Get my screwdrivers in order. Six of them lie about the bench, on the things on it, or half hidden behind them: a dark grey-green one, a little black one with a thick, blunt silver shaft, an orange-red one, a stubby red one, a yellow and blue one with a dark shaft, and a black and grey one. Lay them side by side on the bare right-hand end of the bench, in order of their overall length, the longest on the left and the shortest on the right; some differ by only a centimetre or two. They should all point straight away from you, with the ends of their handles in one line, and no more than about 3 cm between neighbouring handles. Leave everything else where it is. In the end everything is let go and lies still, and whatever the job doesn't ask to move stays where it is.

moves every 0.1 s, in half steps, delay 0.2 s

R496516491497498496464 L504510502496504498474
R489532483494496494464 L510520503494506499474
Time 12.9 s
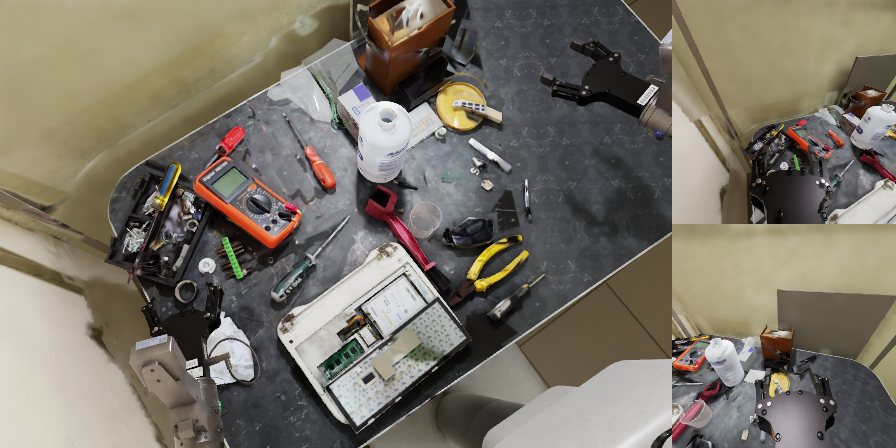C575 R583681366429527565567498574070e663698259 L441685281475529592596499527070e515709178

R484546475485488485476 L512526504488512496484
R481550472478484477494 L514528503482520495500
R484544475478482473500 L508524502480520496500
R484540475478480473500 L508520502481520497500
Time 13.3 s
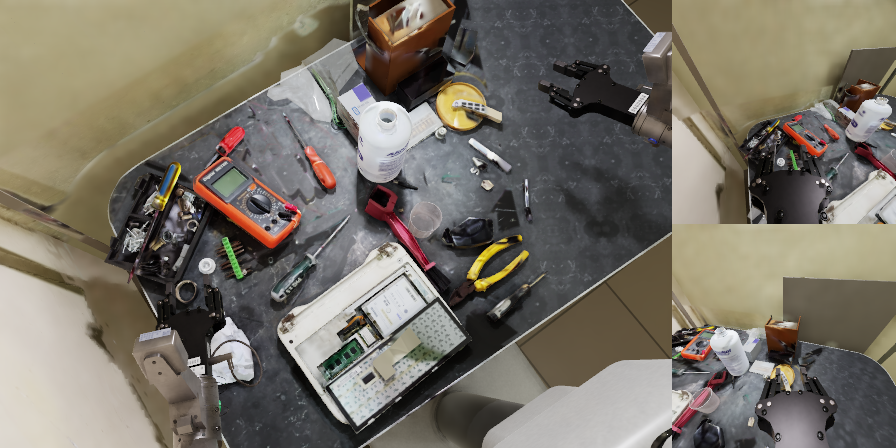C575 R581690362428540557562500578035e666696262 L444690281484537592598498518045e510707176

R485540476479480471500 L512520504481520497500
R485540476479480471500 L510522503480520499500
R485540474482478470500e529434577 L512522504480520499500
R486538475484478471500e525428577 L512522504480520499500
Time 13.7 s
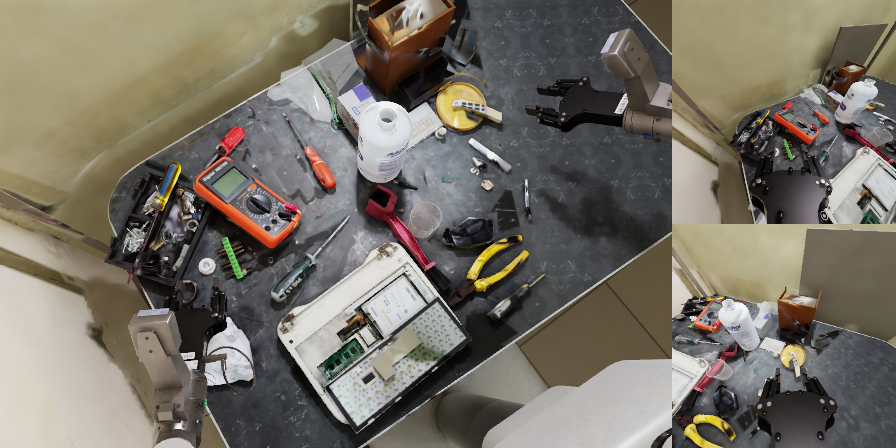C575 R578699356432562539551502586035e671687275 L446694282498549587600497504045e497702172

R490540472485478469500 L513522505479520500500
R489540469485478469500 L513522505479520500500e432446479
R488536464487476468500 L515522506479520500500e432440479
R488534462489476469500 L511526501478518504500
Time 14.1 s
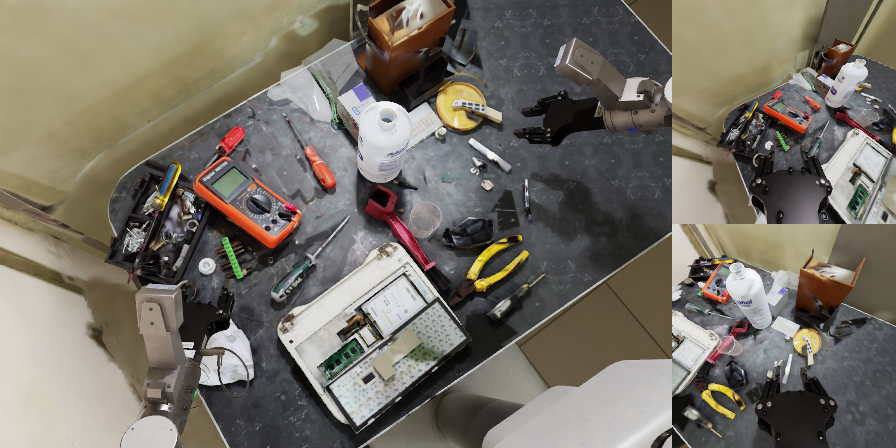C575 R575708349442579519537504593035e673675290 L450698283511560579599495490045e485694170

R489530460492476468500e486422569 L514524503479520505500
R489528460492476468500 L518520505480520503500
R497524460495474468500 L518518505479518505500e445436505
R496522457497472467500 L520518506479518505500e444430507
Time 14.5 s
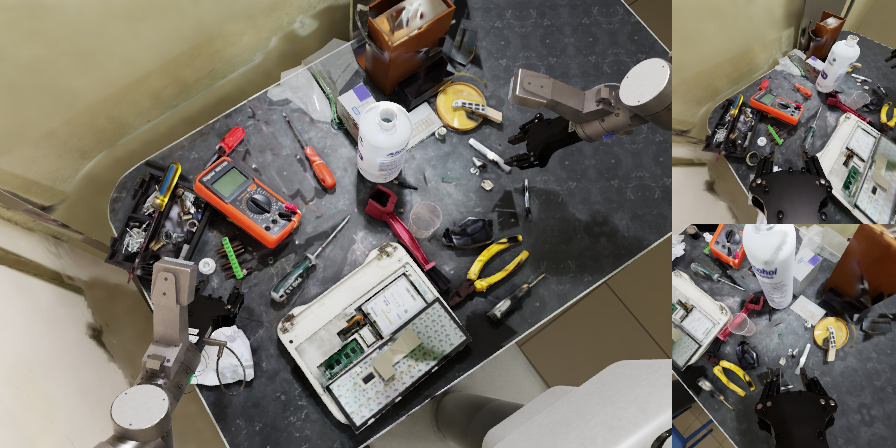C575 R572715339458591503521507597035e670662302 L453703284520571568597495477045e474683169

R496520448498470465500e446398564 L517520502478520507500
R496518444498468465500e430394563 L521516507478520507500
R497514437501466464500e419392559 L524512510480518508500
R499510438504466463500e407394550 L526508511482518508500e467452537
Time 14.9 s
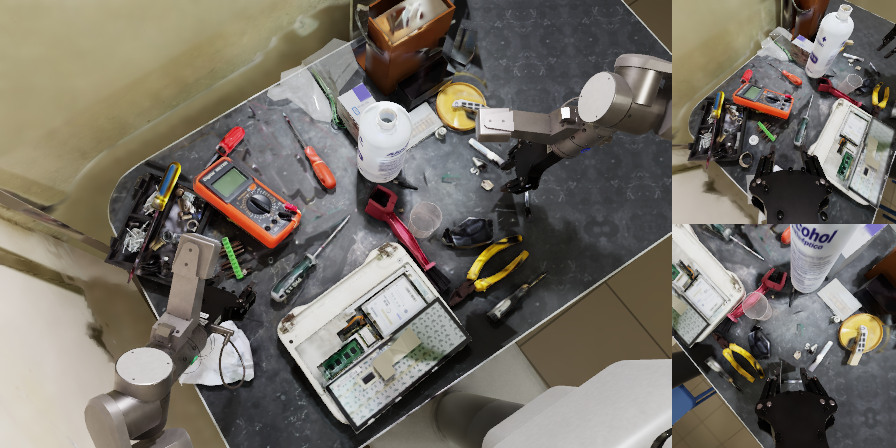C575 R571721328477597492505509599035e661646313 L458707285526581553593493465045e465673173

R499504438505466469500 L528510511482518508500e468450539
R499502438505466473500 L523512508479518509500
R499502434506468476500 L525518509479518509500
R500502432506468476500 L527522512481518510500
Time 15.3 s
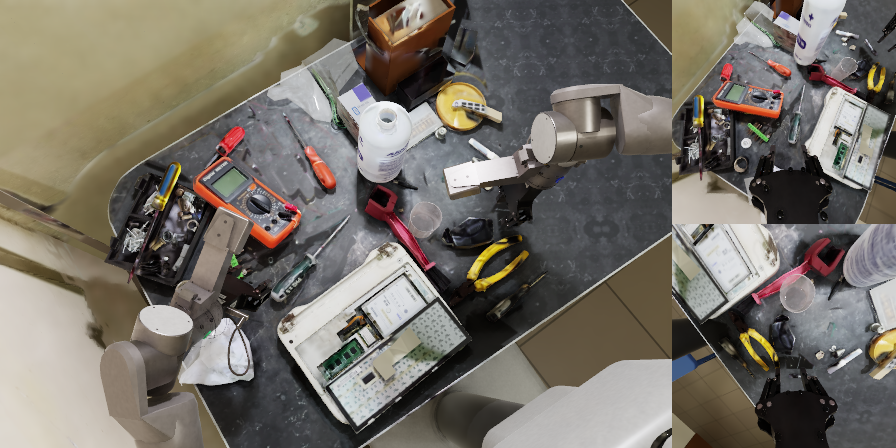C575 R570723314501600490484510598035e643630321 L464710286527589538589492454045e460665182

R501504430507468479500 L528528511481518510500e486468552
R500504432508468481500 L527532510481518510500e486460552
R501504430507468483500 L520538506480516512500
R501504430506468485500e398462479 L518542505480516512500
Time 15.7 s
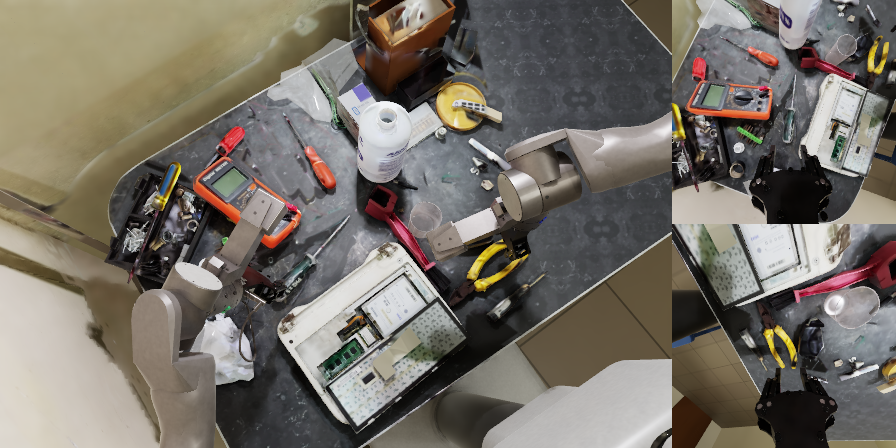C575 R570724300517599496465510593035e624619322 L469716287525594522583491445045e457660192

R504508429505468487500e400470474 L516542504483514511500
R503510438506470489500 L512538504485512510500
R502508458504480493500 L508526502490506506500
R503512465503486495500e443482474 L506520501493504505500
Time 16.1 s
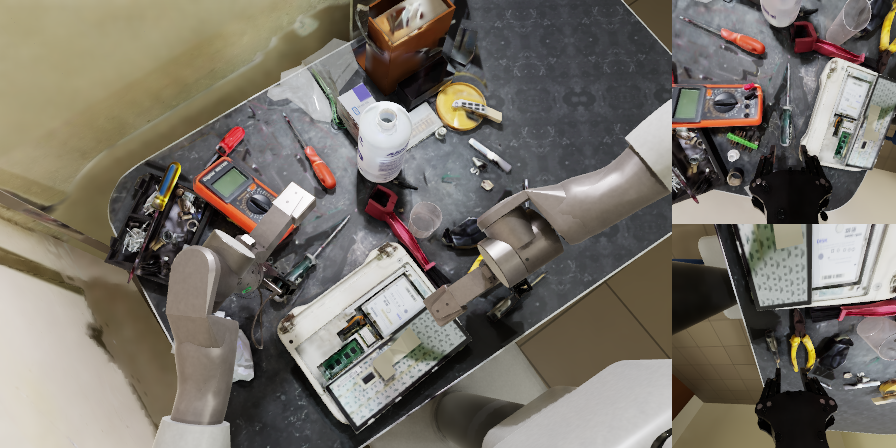C575 R570725287525597504448510585035e607613318 L472724288519598508578490438045e456656201

R503516470502488496500e444474470 L502518501493504505500e499476520
R506516476504488497500 L504518500494504503500e499472520
R506512480502490496500 L497514501495502504500
R505508487499494497500e468480474 L500510500
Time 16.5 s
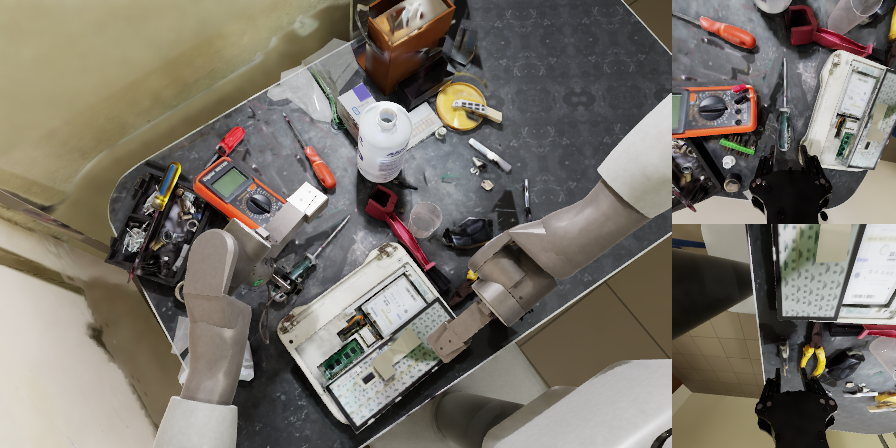C575 R570728280527596508441510580035e597611314 L474728288516599503577489437045e457654205

R504510493e472478476 L502508501
R505510503 L502510501e499480506
R505514498503498499500 L502512501499502502500e498476508
R506516497 L496510500
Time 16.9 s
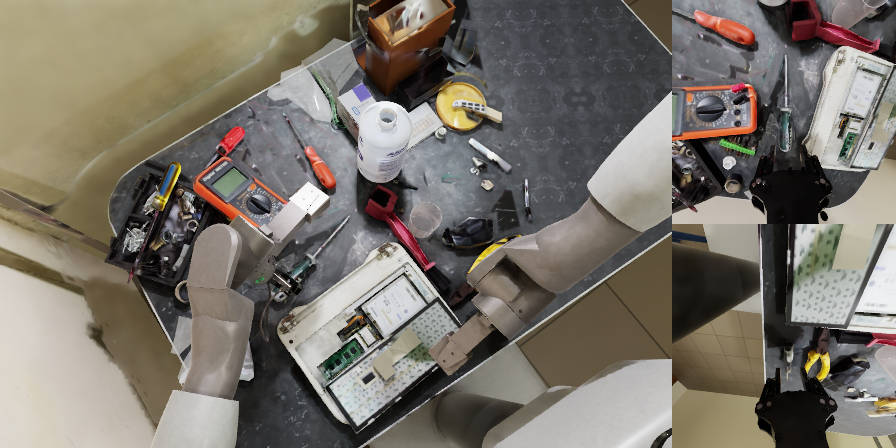C575 R571730278527596509439511578035e592609311 L474730288516599502577488437045e457651207

R507516495 L502508501
R506512494 L503508499
R505506496 L503506499e499484506
L503504499e499484506
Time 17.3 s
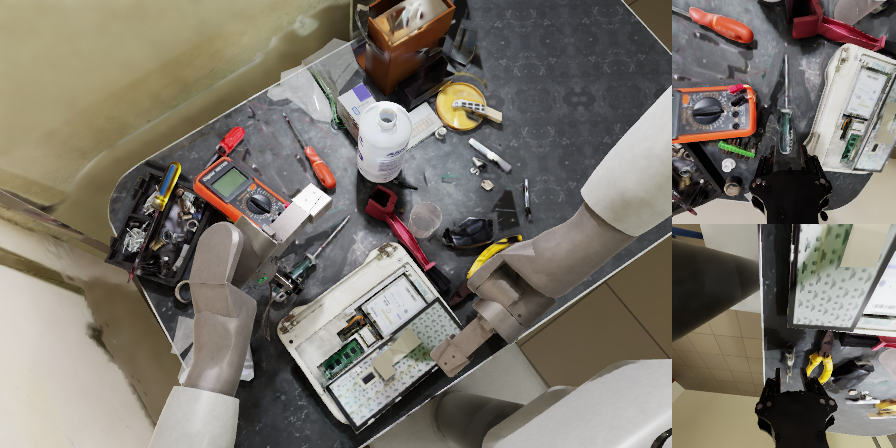C575 R572732278527596509438510578035e590610310 L474731289514599501576490436045e456649208

L496500500
hold
hold
hold
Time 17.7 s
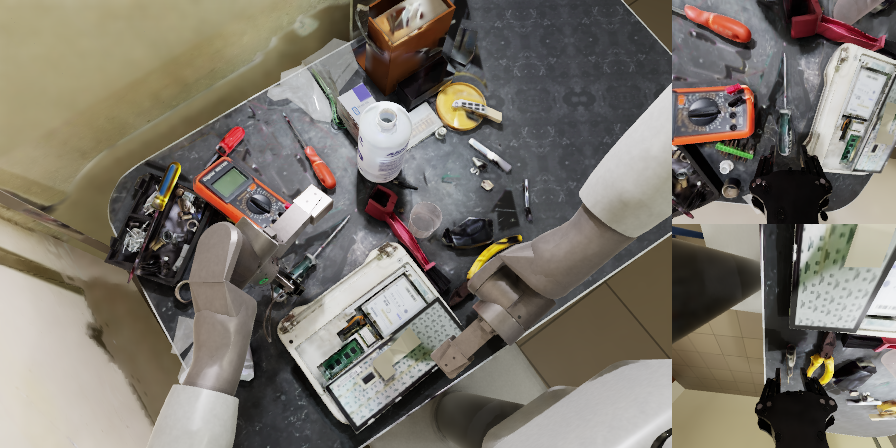C575 R572733278528596509438510578035e590611310 L474731288514599501576490436045e456648208

hold
hold
hold
hold
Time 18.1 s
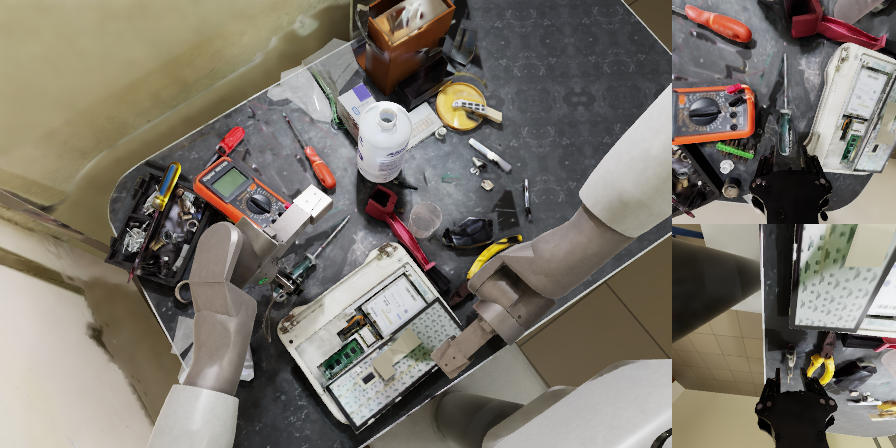C575 R572733278528596509438510578035e590612311 L474731288514599501576490436045e456648208

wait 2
R505516503 L504516505
R508530506 L508530506
R510532507 L513534505
R508526506 L512526504
R507522504e506530514 L509520505e502496513
R504512502e509526514 L504512502e502488510
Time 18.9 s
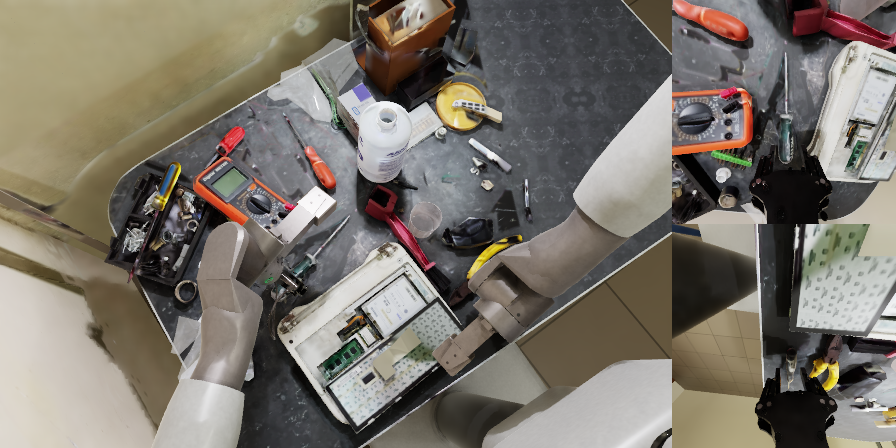C575 R574738279528596509438510578035e589615312 L475737290514599501576490436045e457650210

R501510498 L496510498
R499510502 L498512499
R501512503 L503516499
R503514504 L504516497
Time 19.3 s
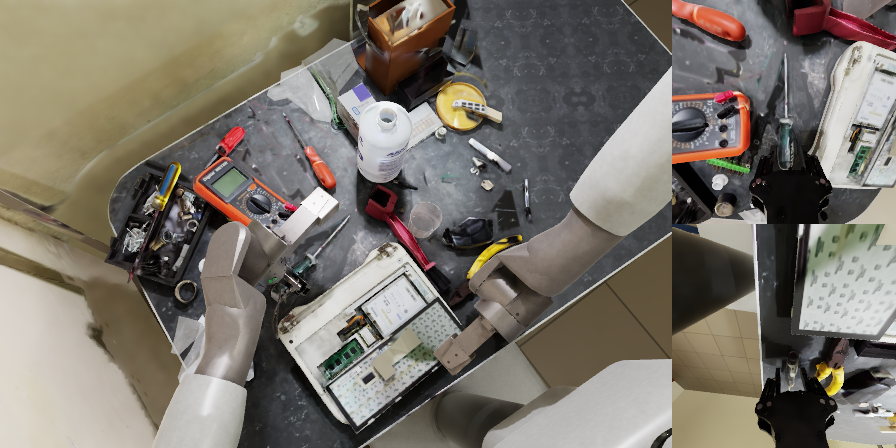C575 R574741279528596509438511578035e590618313 L476739290514599502576490436045e457650211

R503512504 L503514499
R501508503500500500470e507518508 L502508501498500499466
R502506501500500500471e507518508 L502504501498500499466
R505504496498502499483 L501502498500500500477
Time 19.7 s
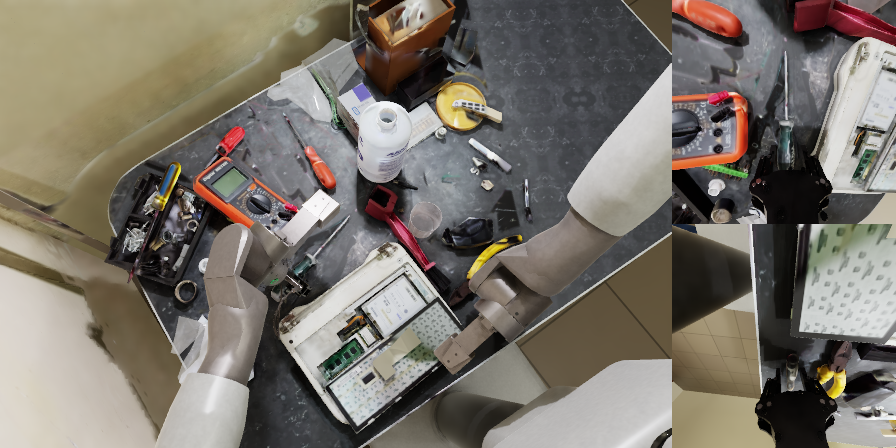C575 R574743280527596510437509577023e590620314 L476742290514599501576490436034e458651211

R502500496498500499490 L501502498500500500482
R502500496498500499490 L501500498500500500482e499492502
R502500496500500500490 L501500498500500500482e499492502
hold
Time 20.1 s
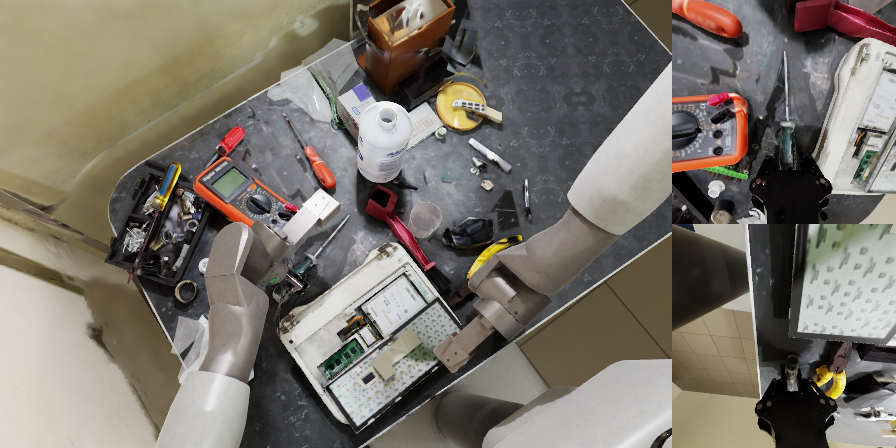C575 R575743280528596510438510578016e591621315 L476742290514599501576490436029e458651212

hold
R503456506 L504464497
R506410514 L505428496
R504420543501498503490 L514428491
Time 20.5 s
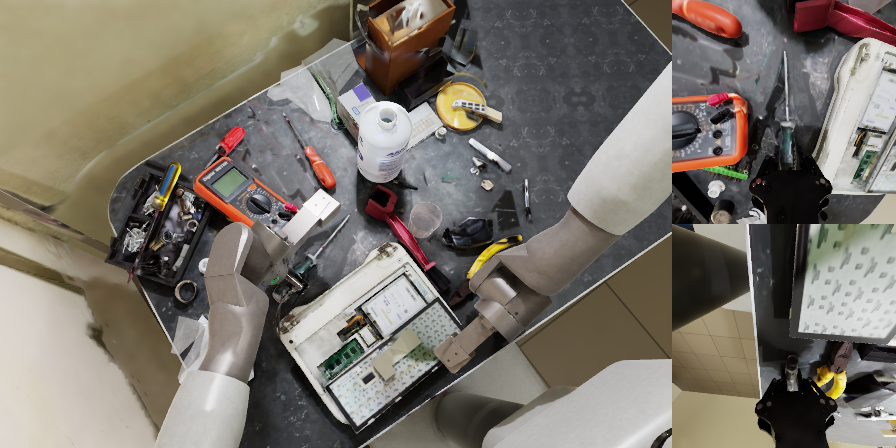C575 R576741279529595509438512578016e593619315 L477741289515599500576489436029e457649211

R510452562503496504490 L525450479
R523478571502496501490e543446491 L538474466500502500490
R525488572502494501490e537452490 L541482465502504501490
R528492579504492500490 L543492462
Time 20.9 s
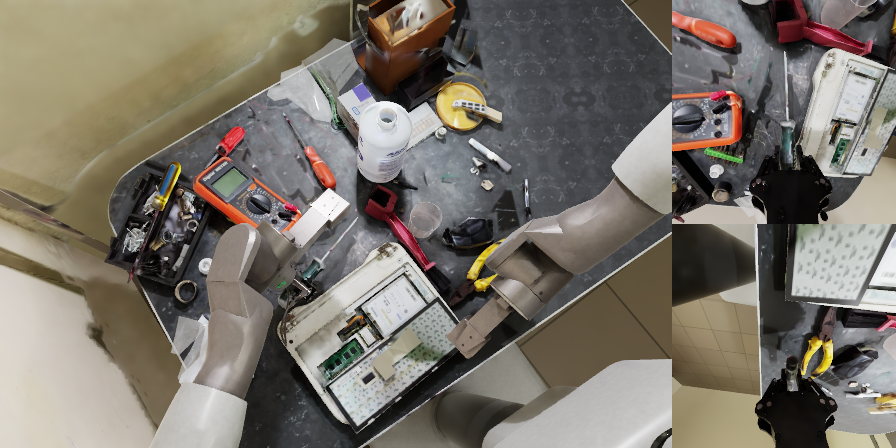C575 R578730288527596509435512575016e602608315 L482730285514599500576489436029e456645207

R529494574503490499490 L547496459501504498490
R529496574503490499490 L548498462e497496480
R528496576503490499490e577518525 L548498465500504500490e497484489
R526498570500490500490e594536532 L548498469
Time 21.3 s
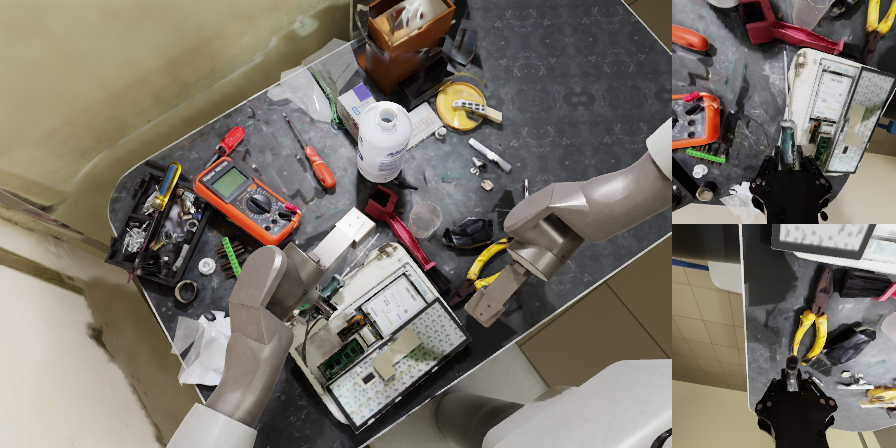C575 R584729303527595513429511570016e611603315 L492729277515599500575489434029e455645203

R524500565499490502490 L551498473502504501490
R523500567499486502490 L551498482501506503490
R527500569500486500490e585536511 L556498484499506502490e506464531
R528500567499486502490 L555496491501508503490
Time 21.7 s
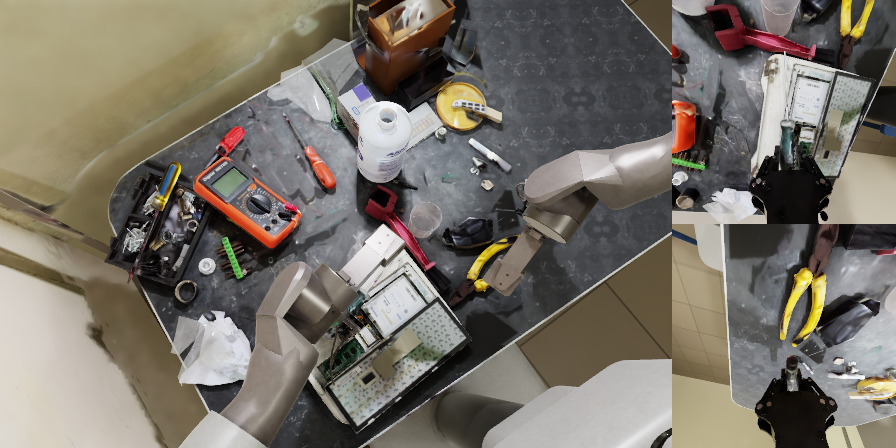C575 R589728317525595516422511561016e626608318 L503729271516599500573488433029e455640205

R526500566499484502490 L554498492501508503490
R530498571500482500490 L559498495502506501490
R530498571500482500490 L560498498501506503490
R534500568500480500490e567532488 L559498500499506502490e517486552
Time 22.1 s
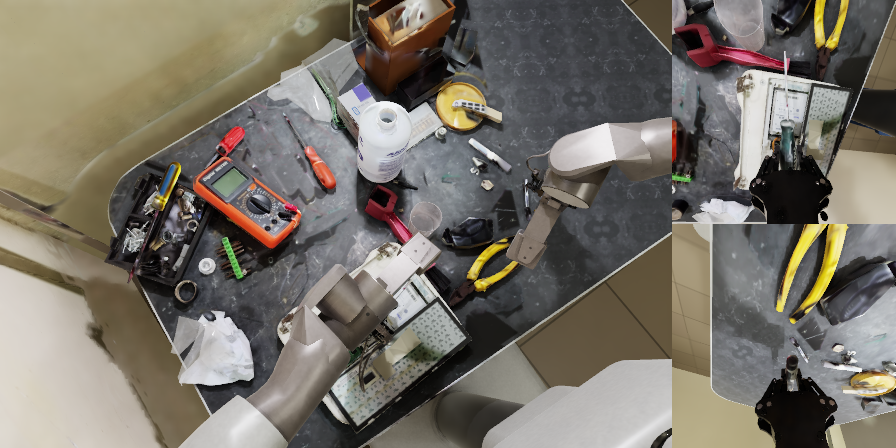C575 R594729331523596519414511549016e641614319 L514729270515599500571489430029e457637212

R534500568502480501490e566532487 L559500504500508500490
R533500565501480503490 L557500508502508501490
R534498568501476503490 L560500507502506501490
R538496570502474501490 L561498510502506501490e537468563
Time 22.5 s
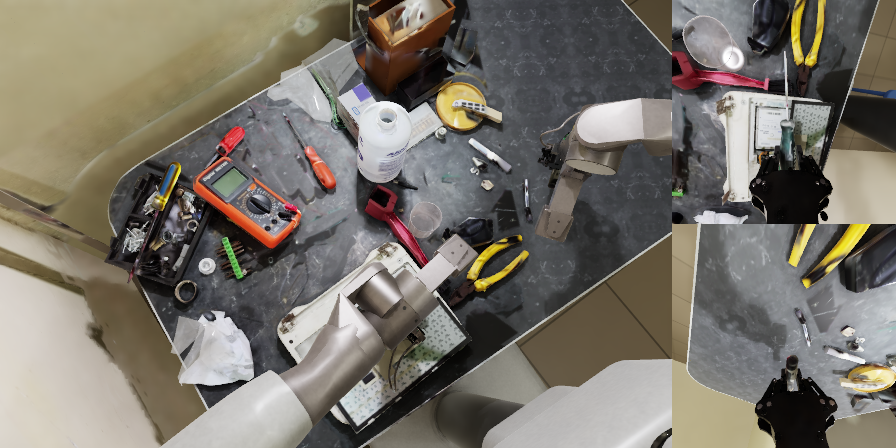C575 R601729344519596522406511534016e653619317 L526729270515599499568489427029e461635222

R539496568502476501490 L560498511500506500490e542454566
R542496566502474501490e552538478 L549498515502508505490
R544496566502472501490e552542475 L551500516501508503490
R544500562500472500490 L557500512501508503490
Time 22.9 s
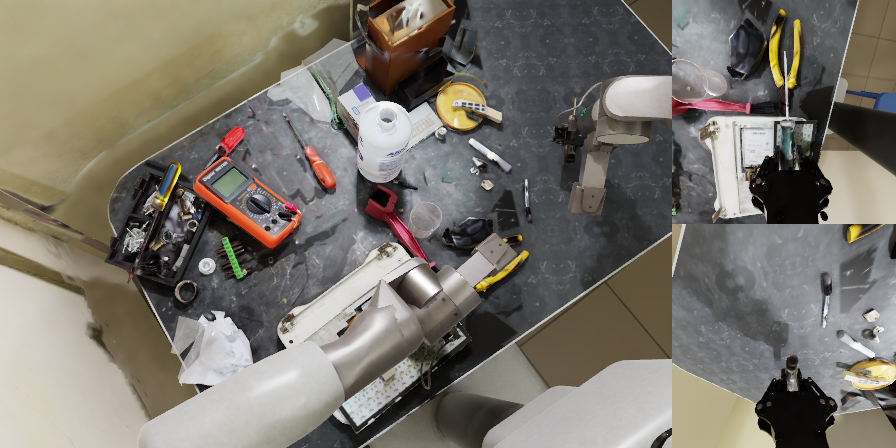C575 R608729357514596526401511512016e661623313 L539729272515599498564489424029e468632233

R546498563500472500490 L558500515502506501490e558458556
R549496562502470501490e535532478 L559500513502508501490e564450554
R550496563502468501490e536538476 L546500516502508505490
R550500559502466501490 L552500514501506503490
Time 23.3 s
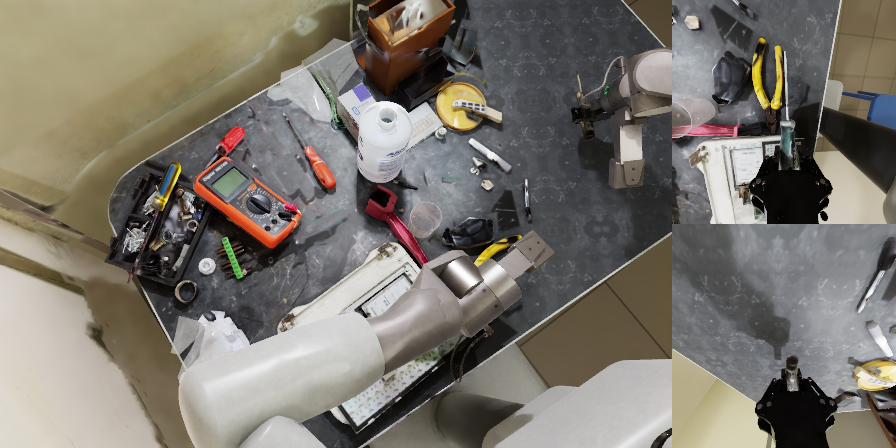C575 R616728369507596528401511488016e669629309 L552729273516599497560488421029e477628243

R552500560502466501490 L556498514502506501490
R552500560500466500490 L558502515502508501490e558488536
R552502560501464498490 L559508513502508501490e561494535
R549512558501468498490e495518504 L547520514501506503490
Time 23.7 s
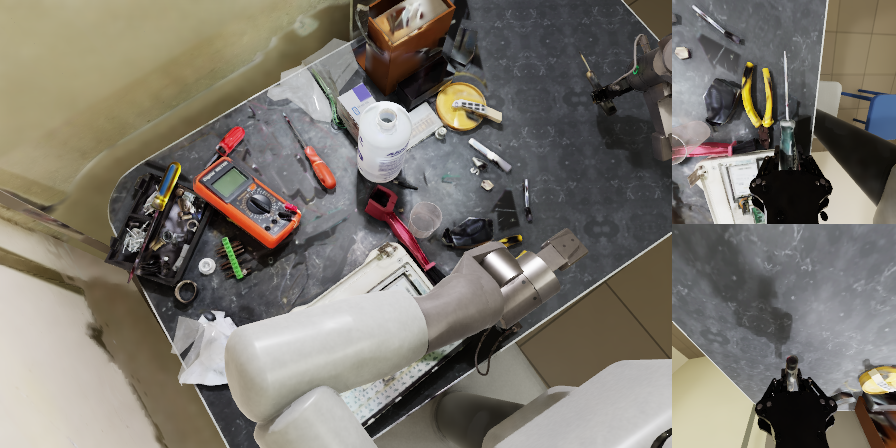C575 R625729380498596529408510462016e672633307 L564729275515599497556489418029e488626251

R544522549501476498490e490518510 L537528511
R530520529500488500490 L523522508
R518526517 L507524504
R507530513 L498528504
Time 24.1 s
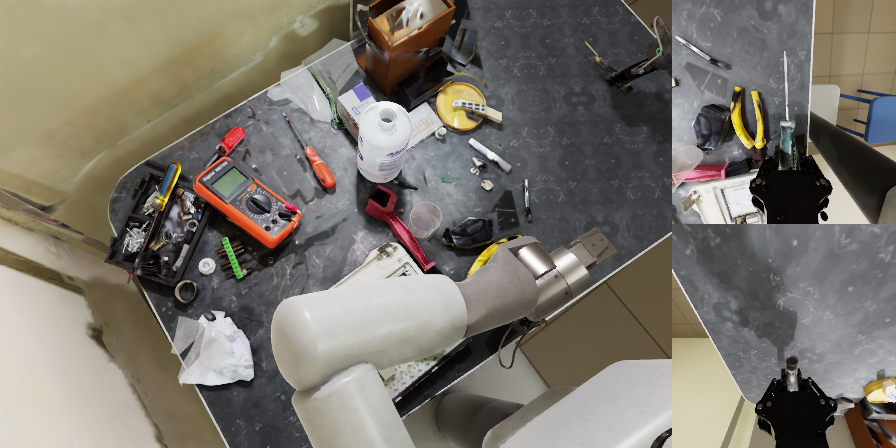C575 R633732389493596528417510445016e671635308 L572733277514599496553489416029e496628256

R508532506501498498490 L496528500
R506526506 L497522501e497526501
R506514506 L496514503e496522500
R503510504 L499510502
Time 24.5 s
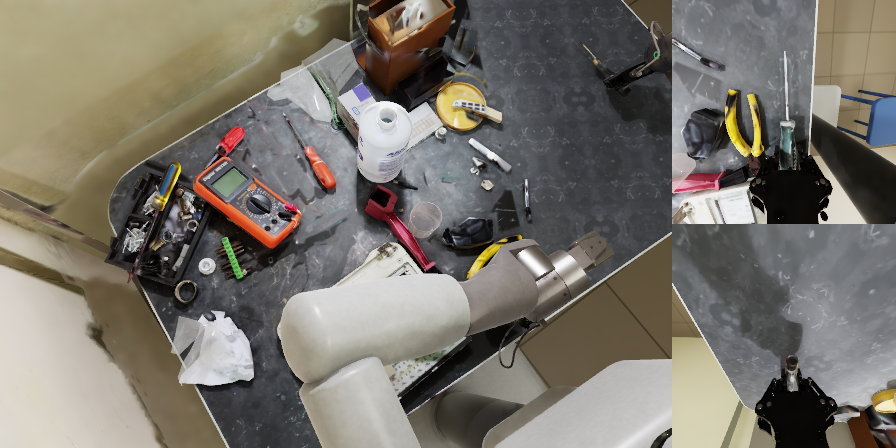C575 R634738391492596528417510444016e669636310 L572738277514599496553490416029e497631257

R500512504e500514500 L494510506
R501514503e500514500 L494512506
R502514501 L494514503
R505514503 L495514502
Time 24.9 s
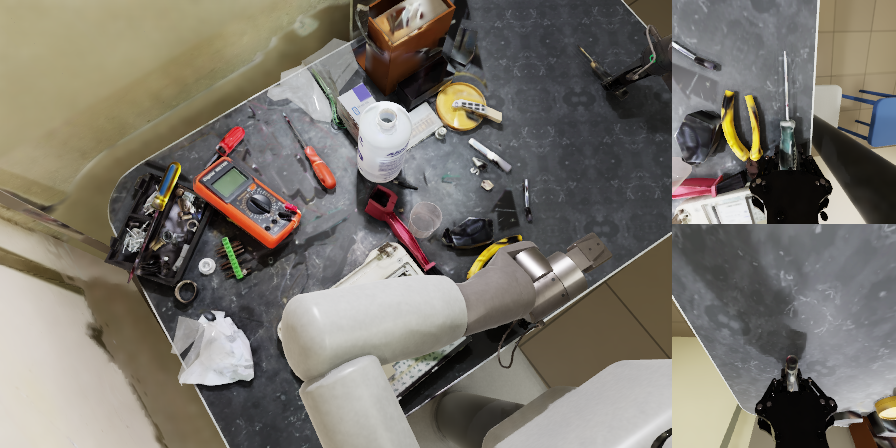C575 R634740391492596528418510444016e668638310 L573740277514599496553489416029e497635257

R502510505 L495512502
R500504504501498498518 L496508503502500501518e496514498
R500500504501498498518 L496504503502500501518e495514497
R499500502502500501515 L497502501499500502515
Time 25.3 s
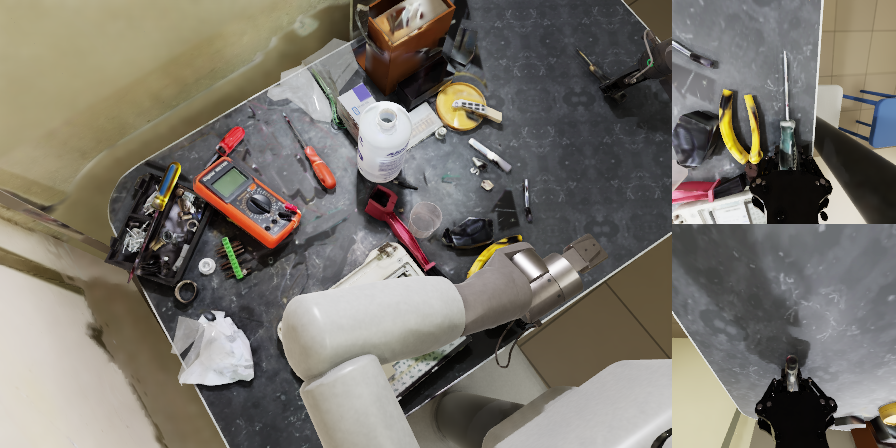C575 R634743391493596528418510444018e668639311 L572742277514599497553490416032e497636257

R497504496 L496500503
R498504495 L495500504
R500504496 L496500503
R500504496
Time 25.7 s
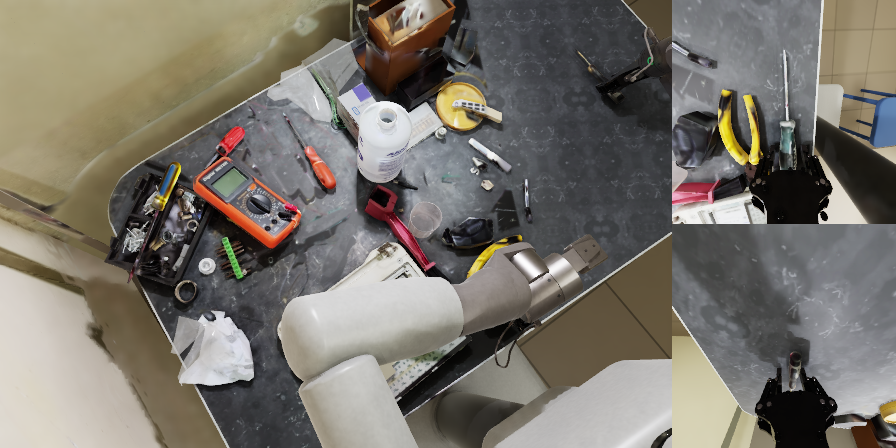C575 R634742392492595530418511444031e668638310 L572742277514599496553489416046e497637257

R500504496
R500504496
R500504496
R498488495 L499484502
R497470494 L498470504
R492446494501502498513 L494452506501498498494
R488432493503504499512 L488442510501496498494
R472442476502510501508 L467450514502490496500
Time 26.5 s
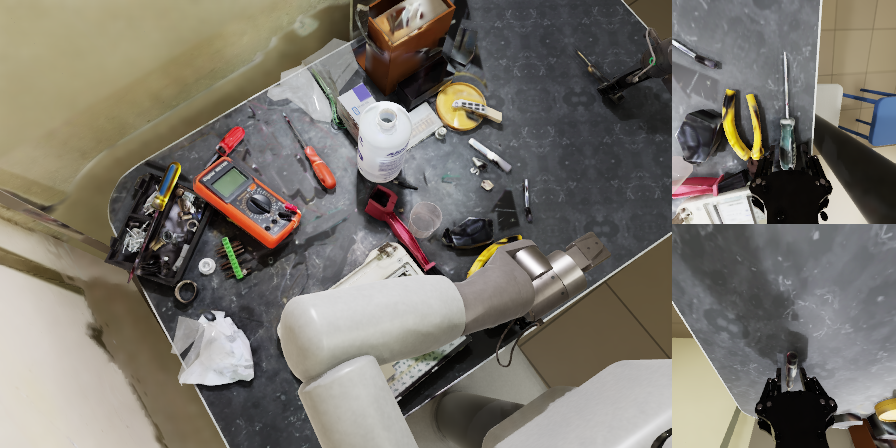C575 R635738389494596528417511445037e670638309 L572737277514599496554489416045e495634256

R465456459501518498500 L450464514502484496500
R459474444499520497500 L435480511500476496500
R458484443499522497500 L434490513503474495500e446474460
R460492443499524497500 L431498511503472495500e448476457
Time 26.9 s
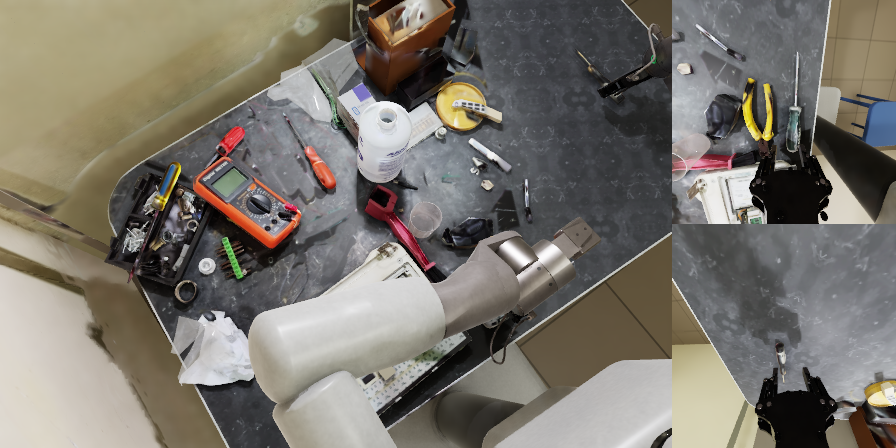C575 R629730381500596527412512455044e674637306 L564729280517599498562488422041e487628251

R459494440499526497500 L428500507500472496500
R462496439497526496500 L428500507500472496500
R462496439497524496500 L430500508503472495500
R461496441497524496500 L432500509503472495500
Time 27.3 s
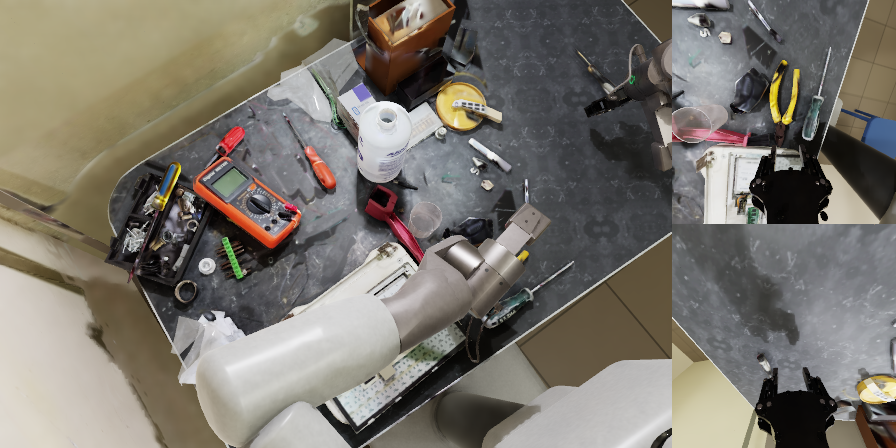C575 R622729368507597525405514473044e674637306 L550729282520598503575486436041e477626243

R459498440497524496500 L433502507500472496500
R459498440499524497500 L432502509502472496500
R461498436496524498500 L432502509502472496500
R464500436496524498500 L432500509502472496500
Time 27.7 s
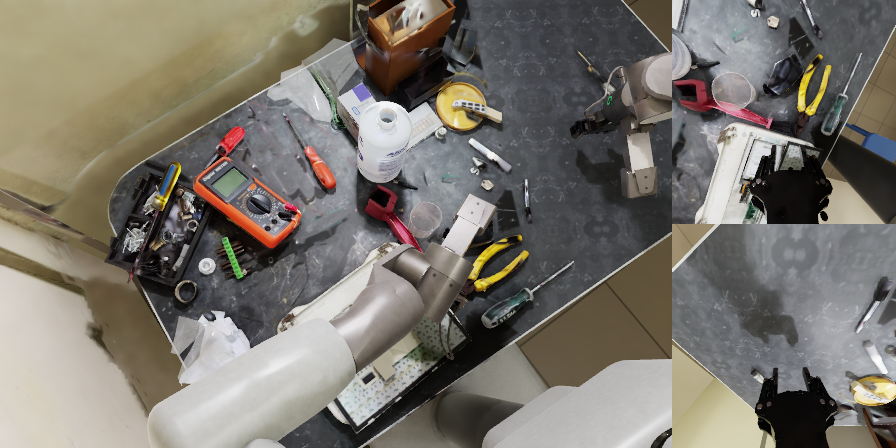C575 R614729356514597521402515492044e671636308 L537729284522597509586485451041e468626233

R462498439497524496500 L433500512502472496500
R460498438496524498500 L433500514502472496500
R459498440498524499500 L433500519502472496500
R462498439498524499500 L434500526504472497500
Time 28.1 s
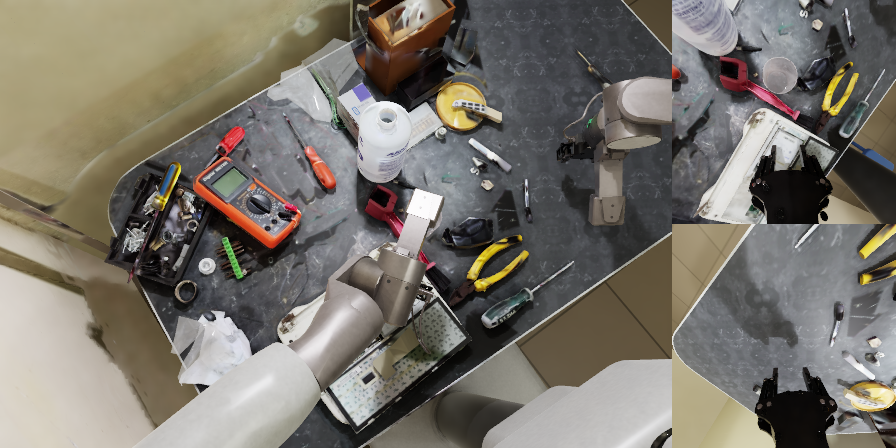C575 R607729343518597515402517511044e666635311 L524729286523596514593483468041e463626224

R460498438498524499500 L434502531504472497500e483520468
R460498438498524499500e455478526 L436502534503472499500e485524476
R462498439498524499500e450478526 L444502538502470496500
R462496444499524497500 L451500544502472496500
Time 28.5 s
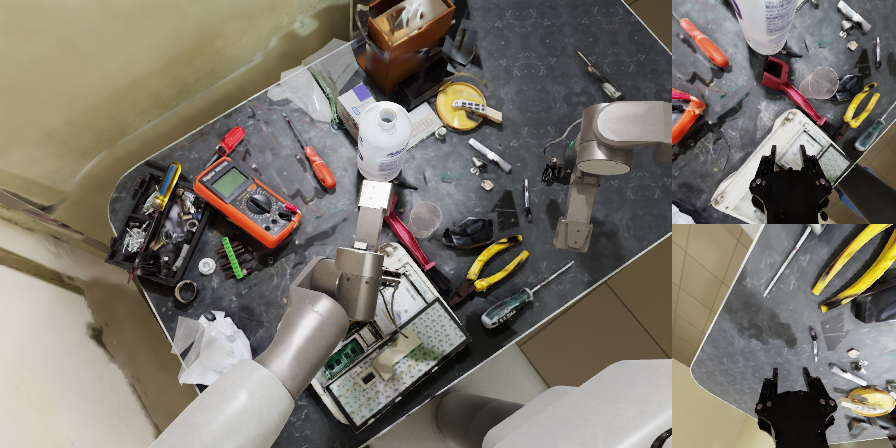C575 R599729329521597508406518529044e659634316 L511729292520596521598483486041e460628219

R462496444498524499500 L450500548503472499500
R460498438498522499500 L456500553503472499500
R460498438498524499500e448486517 L463502557503472499500e503530515
R460498438497524501500e443484517 L470502561503474499500e507538522
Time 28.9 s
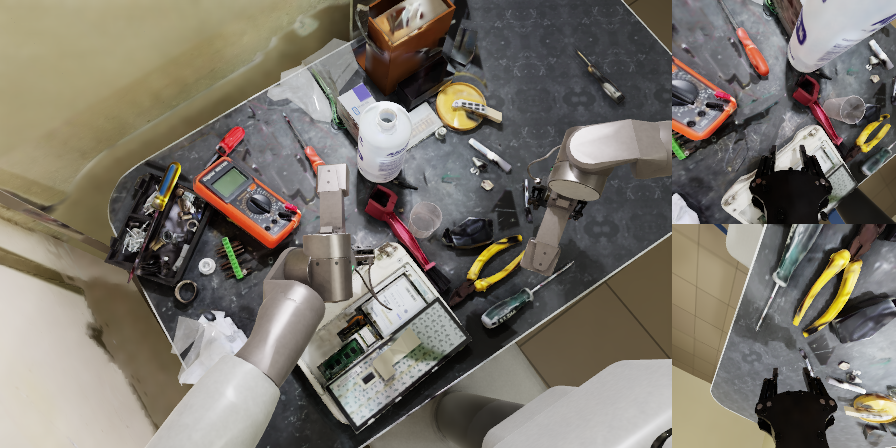C575 R592729317523597503414520547044e650632320 L501729301517595526598481506041e460631219

R464496444500524500500 L481502562504474497500
R464498440500524500500 L483502566504474497500
R460500435500524500500 L481502565503474499500
R460500435499524502500e447510510 L481502565502472501500e521550534
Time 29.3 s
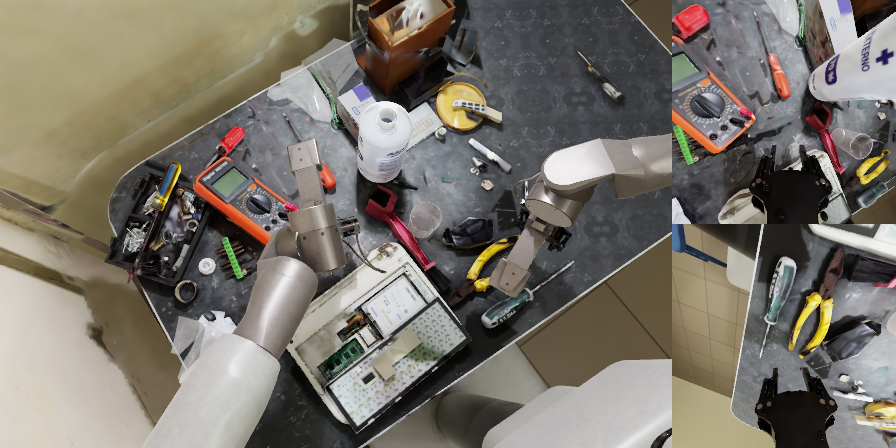C575 R585729304523597497424520562044e640632323 L496729314512594531595480524041e462636225

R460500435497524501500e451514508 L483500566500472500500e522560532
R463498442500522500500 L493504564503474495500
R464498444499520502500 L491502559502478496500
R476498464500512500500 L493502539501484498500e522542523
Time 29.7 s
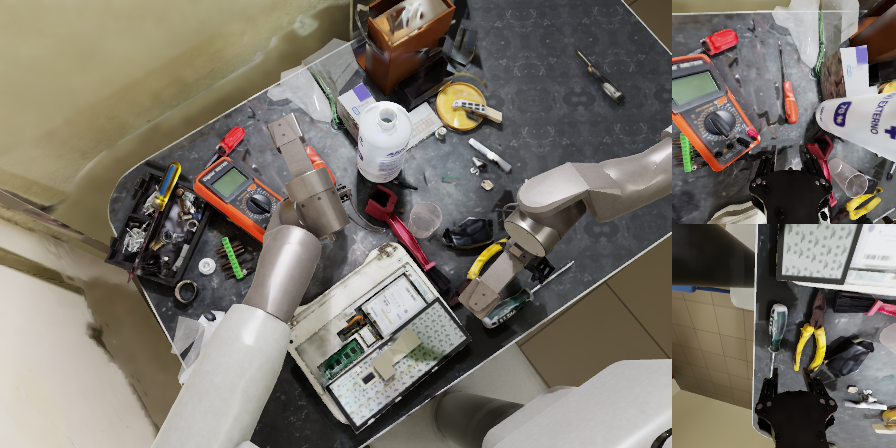C575 R577729291522597491437521575044e630633324 L492729327505594533588480542041e466644231

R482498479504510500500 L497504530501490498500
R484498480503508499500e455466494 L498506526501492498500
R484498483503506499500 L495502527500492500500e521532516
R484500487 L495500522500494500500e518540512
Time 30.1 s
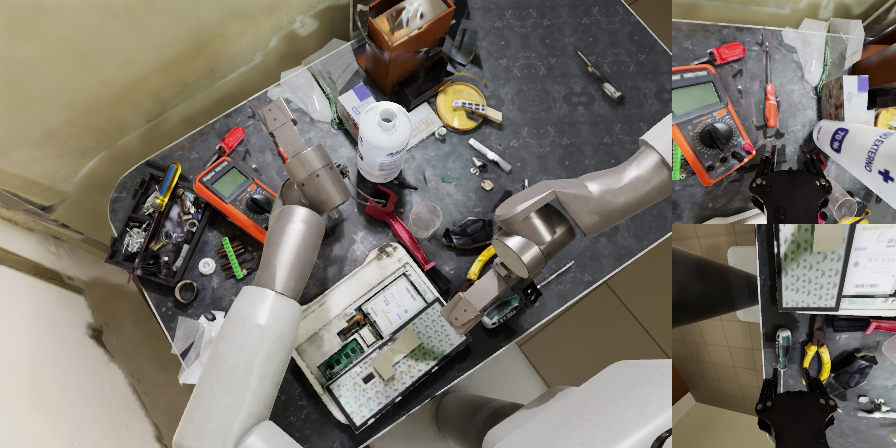C575 R573729283521597488444522580044e621629324 L490730334503594534584479550041e470650236

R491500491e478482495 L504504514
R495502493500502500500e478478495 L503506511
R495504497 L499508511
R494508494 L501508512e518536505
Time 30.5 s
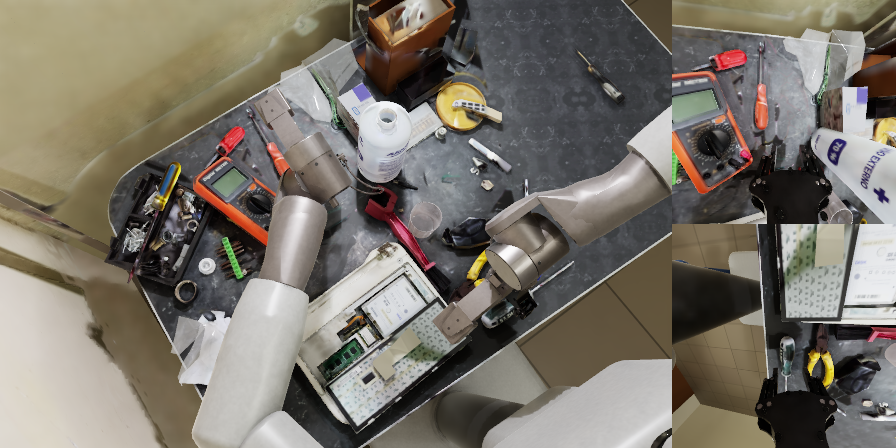C575 R571729280521597488446521581044e616626324 L489730337501594534583480552041e474655238

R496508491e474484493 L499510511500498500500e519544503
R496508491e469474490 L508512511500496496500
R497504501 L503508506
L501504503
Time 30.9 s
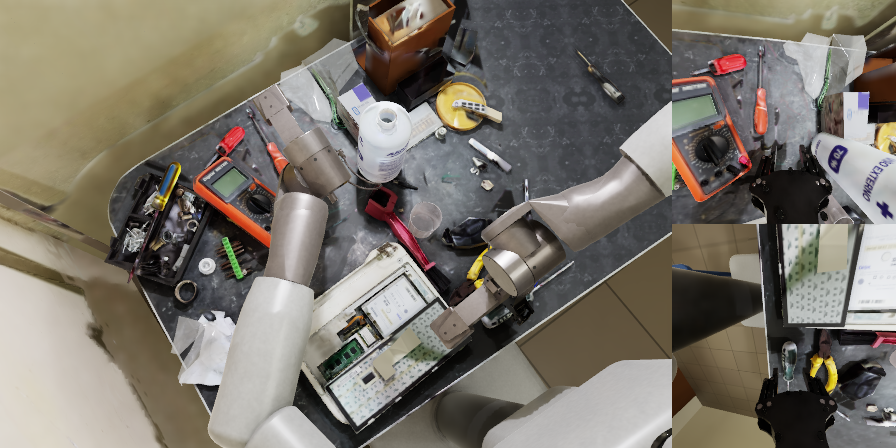C575 R570731278520597488446522582044e613625323 L489731339501594534583480553041e476659239

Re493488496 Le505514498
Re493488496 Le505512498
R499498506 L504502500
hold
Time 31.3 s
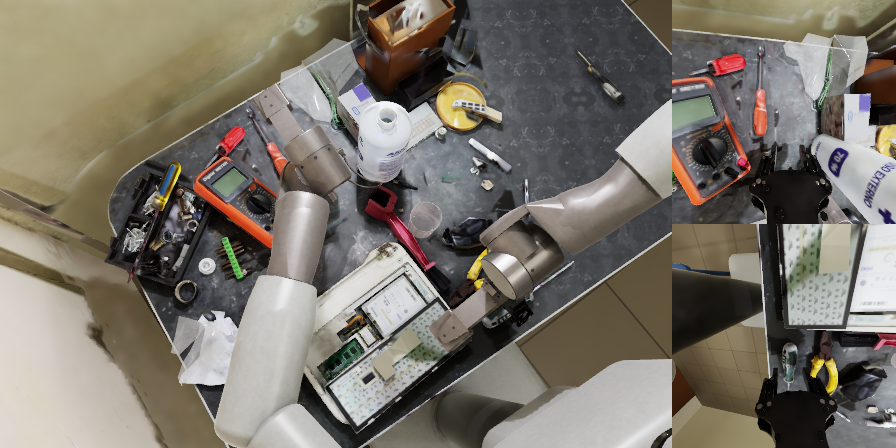C575 R570731278521597488446521582044e611622322 L489731340501594534582480553041e477660240

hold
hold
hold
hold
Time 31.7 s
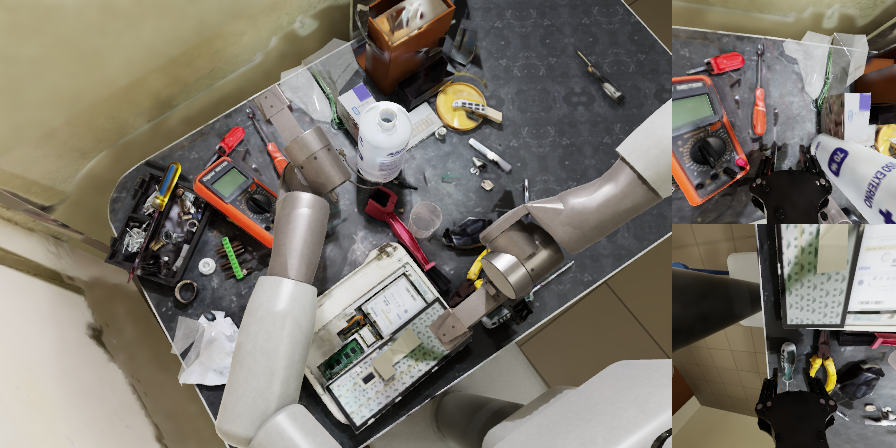C575 R570731278520597489446521582044e610622322 L489732340501594534582480553041e477660240

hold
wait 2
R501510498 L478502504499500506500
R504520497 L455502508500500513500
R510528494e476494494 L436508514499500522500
